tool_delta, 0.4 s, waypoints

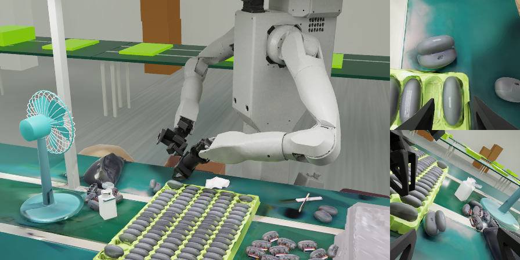R -122 750 1828, -32 8 -94, -84 -48 25, 87. L -76 803 1679, -58 71 41, 36 -23 90, 41. Camera 890, 0 34 94, 100 0 0

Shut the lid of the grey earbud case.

R500500500500500500501 L483491519492504490501
